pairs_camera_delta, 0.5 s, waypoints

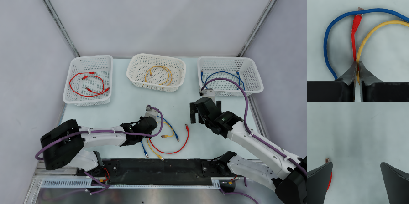R 251 67 813, 11 -24 97, 99 -8 -13, 87. L -23 144 881, 32 -18 93, 90 37 -23, 4. Camera 854, -2 -51 -86

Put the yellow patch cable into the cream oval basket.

R: position x=+0 y=+0 z=+0 | L: position x=-1 y=-59 z=-97 rotation rx=+0.2 ry=+0.3 rz=-0.2 grip=-4
